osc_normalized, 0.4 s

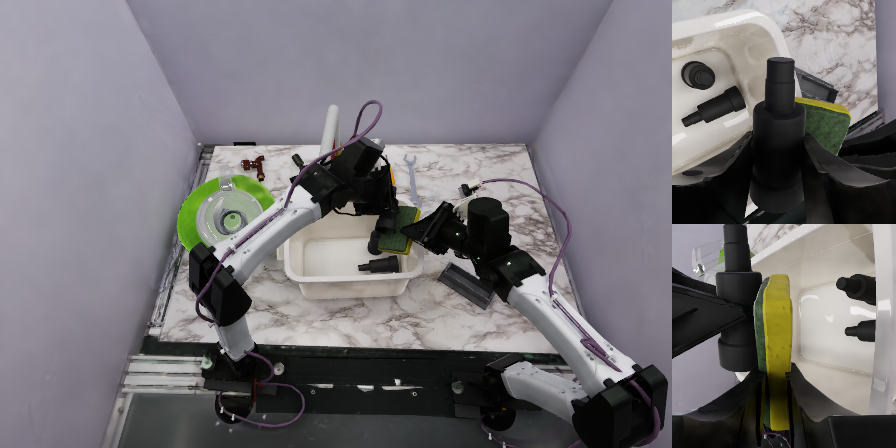R 279 -73 258, 64 65 -40, 9 -58 -81, 13. L 328 -20 273, 49 -53 -69, -16 -84 52, 37. Camera -162 30 974, 53 8 -85, 10 -99 -3

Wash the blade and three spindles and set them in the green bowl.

[0.002, 0.003, -0.003, -0.002, -0.004, 0.000, 1.00, 0.003, 0.003, -0.001, 0.000, 0.000, 0.000, 1.00]
